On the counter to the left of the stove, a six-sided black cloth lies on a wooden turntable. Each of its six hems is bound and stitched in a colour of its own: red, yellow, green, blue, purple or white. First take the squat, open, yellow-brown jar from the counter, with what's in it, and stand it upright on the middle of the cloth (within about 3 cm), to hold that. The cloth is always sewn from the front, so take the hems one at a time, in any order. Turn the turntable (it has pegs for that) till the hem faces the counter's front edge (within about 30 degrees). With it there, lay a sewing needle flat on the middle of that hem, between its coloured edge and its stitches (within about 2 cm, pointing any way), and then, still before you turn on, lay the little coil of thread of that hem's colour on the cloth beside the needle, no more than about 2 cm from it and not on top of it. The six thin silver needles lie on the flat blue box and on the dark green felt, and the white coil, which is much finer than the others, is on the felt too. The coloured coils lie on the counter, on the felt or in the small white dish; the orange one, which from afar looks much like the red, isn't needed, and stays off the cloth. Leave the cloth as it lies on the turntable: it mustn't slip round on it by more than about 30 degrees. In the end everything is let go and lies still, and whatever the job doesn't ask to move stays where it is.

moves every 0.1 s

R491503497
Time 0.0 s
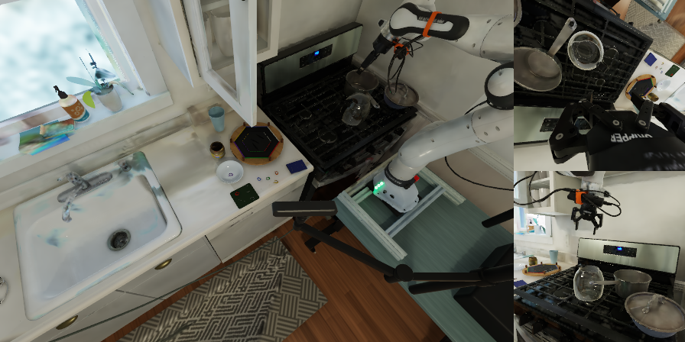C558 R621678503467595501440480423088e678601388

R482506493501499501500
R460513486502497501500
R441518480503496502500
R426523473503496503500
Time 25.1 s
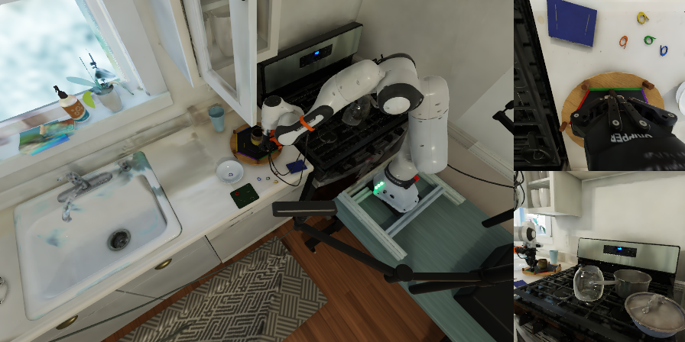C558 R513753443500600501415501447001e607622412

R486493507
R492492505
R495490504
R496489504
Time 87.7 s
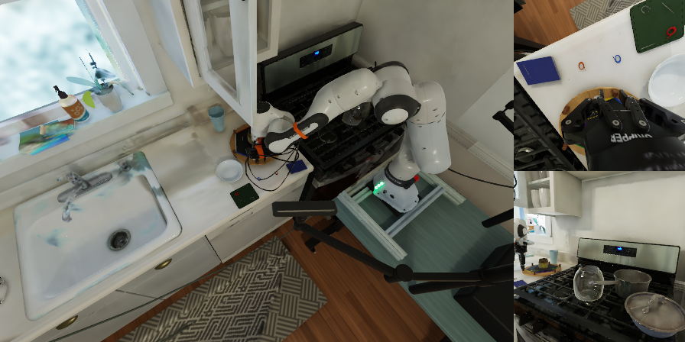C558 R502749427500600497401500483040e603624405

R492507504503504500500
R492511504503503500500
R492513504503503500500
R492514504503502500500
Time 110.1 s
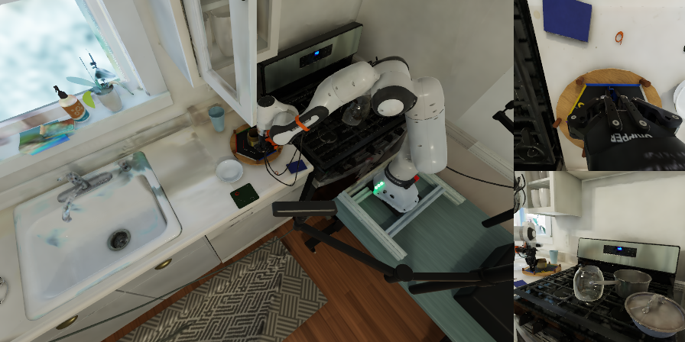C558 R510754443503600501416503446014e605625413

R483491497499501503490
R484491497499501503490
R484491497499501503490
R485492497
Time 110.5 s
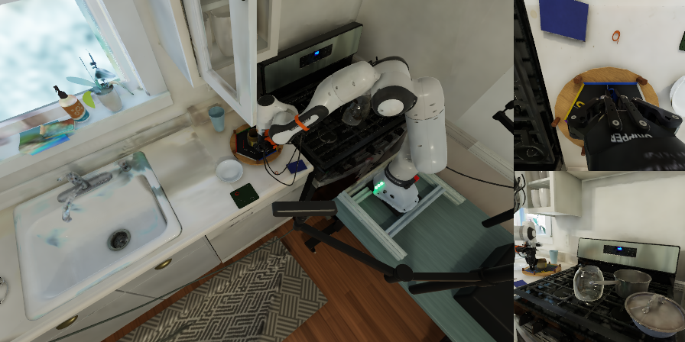C558 R508753443502600500415502447014e605625413

R489494498
R494498499
hold
R501502501
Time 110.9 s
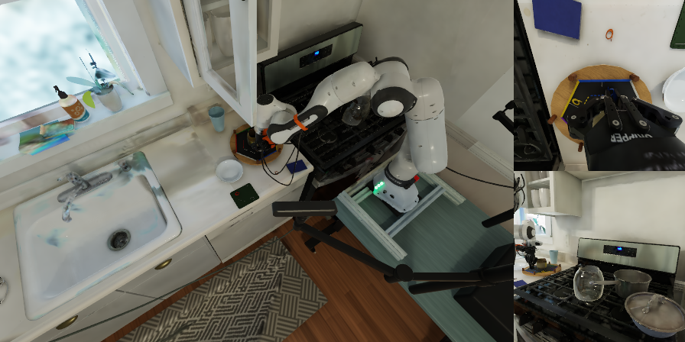C558 R505751442499600500415500447014e604625412

R502502501
R502501501
R502499500
R502498499
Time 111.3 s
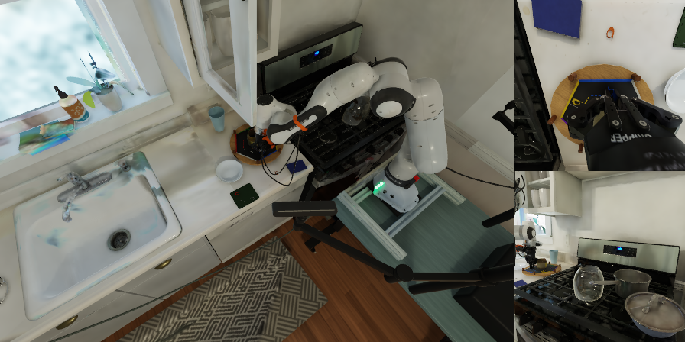C558 R505752442500600500415500447014e604625412

R502498499
R502498499
R502499499
hold
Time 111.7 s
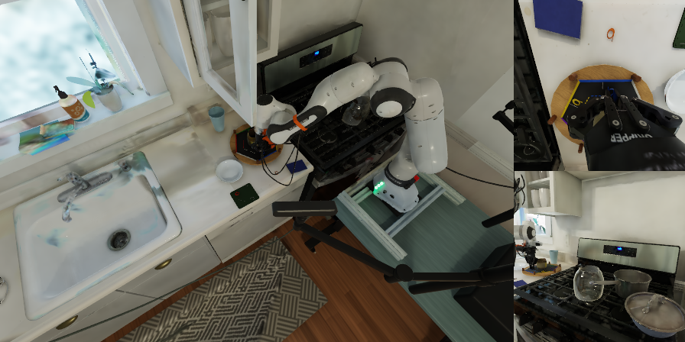C558 R505752442500600500415500447014e604625412

hold
R502500500
R503502501
R503504501
R503505501
R503506501500500500514
R503507500500500500510
R502506500500500500510
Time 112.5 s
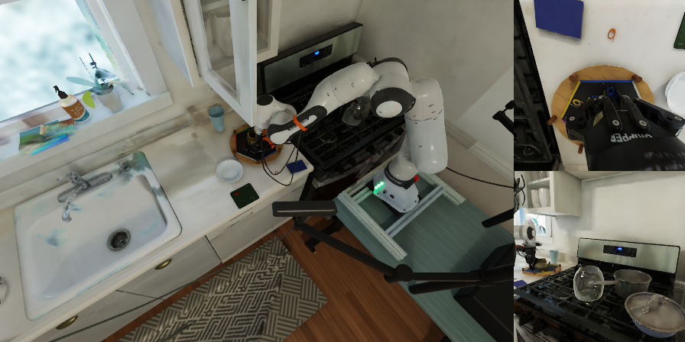C558 R506752442501600500415501447023e604625412

R502506500
R502496499
R502487497
R496481486500511500514
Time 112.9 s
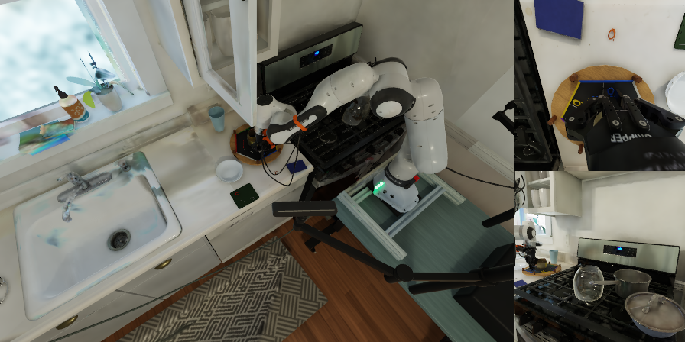C558 R506751442501600500415501447025e604625412

R491476475500522500514
R485479465500530500514
R481485459501534500505
R484495466501529500500
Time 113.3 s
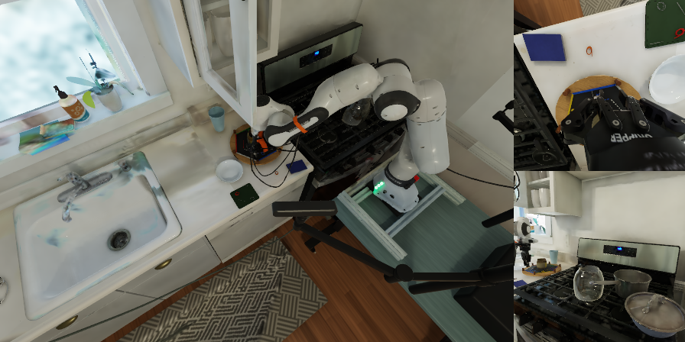C558 R501745432501600499405500470041e604624408

R488503475501523500500
R493512490501515500500
R496519500501510500500
R497522505501507500500
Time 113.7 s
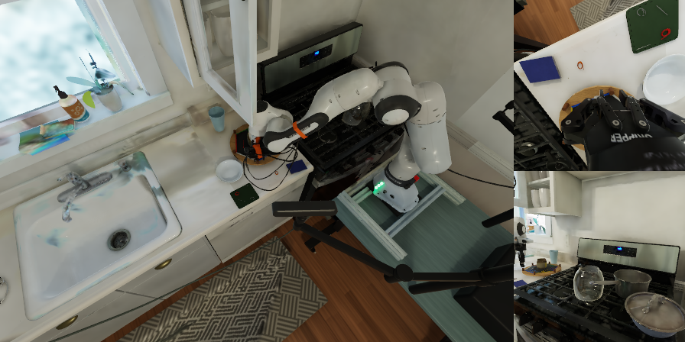C558 R501747426502600499402501483041e603625405

R496523506501505501500
R496520504501503501494
R498516504501501502494
R502511504501497502500
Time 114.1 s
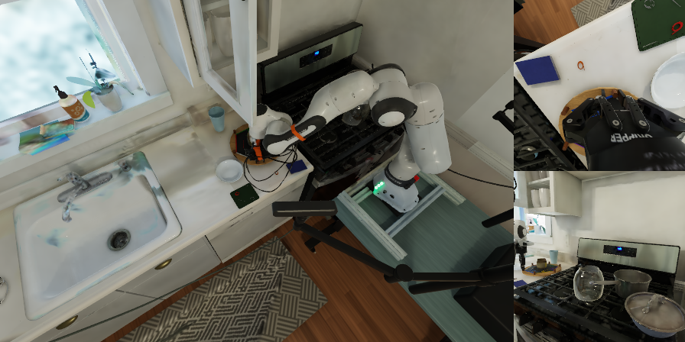C558 R502751427503600499401503483034e602626405

R507507505501494503500
R517505507501489503500
R527504509501486502500
R539502514500482502500
